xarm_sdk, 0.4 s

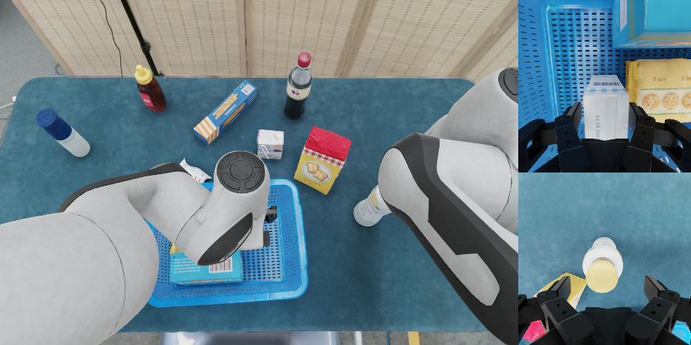R 495 -260 237, 0 1 -100, -100 -9 0, 85. L 422 44 89, 1 1 -100, -17 98 1, 54. Camera 250 2 855, 36 3 -93, 12 -99 1
right.set_servo_cartesian([495.1, -260.1, 237.1, 179.9, 0.3, -84.8])
right.set_gripper_position(849)
left.set_servo_cartesian([421.8, 44.4, 88.8, 179.6, 0.4, -170.0])
left.set_gripper_position(536)

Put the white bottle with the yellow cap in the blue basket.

right.set_servo_cartesian([502.3, -258.7, 204.6, 179.8, 0.3, -85.0])
left.set_servo_cartesian([422.9, 46.4, 122.0, 179.6, -0.1, -169.5])
left.set_gripper_position(615)
